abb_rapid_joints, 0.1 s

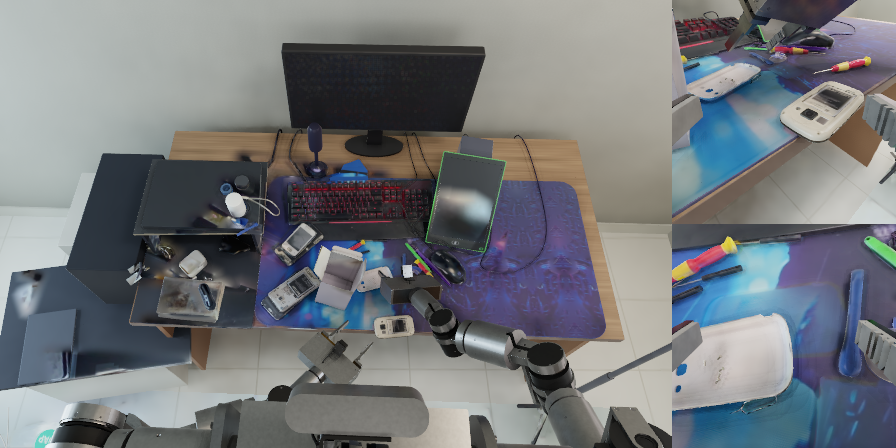R joints 142 -90 -23 45 -7 -25 -59, 553 -117 45, 69 32 -64, 22 -95 -24, 78. L joints -80 -99 156 -72 -82 -28 88, 355 -12 77, 74 -62 -25, -64 -77 0, 78. Camera -44 12 1402, 48 3 -87, 4 -100 -1
T_ROB_R: MoveAbsJ [142.1,-89.7,-22.9,44.5,-6.8,-25.1,-58.6], vmax, fine, tool0;
T_ROB_R: g_MoveTo 78.0;
T_ROB_L: MoveAbsJ [-80.2,-98.6,156.4,-72.5,-82.3,-28.1,88.2], vmax, fine, tool0;
T_ROB_L: g_MoveTo 78.0;

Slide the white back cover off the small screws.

T_ROB_R: g_MoveTo 71.7;
T_ROB_L: g_MoveTo 77.9;
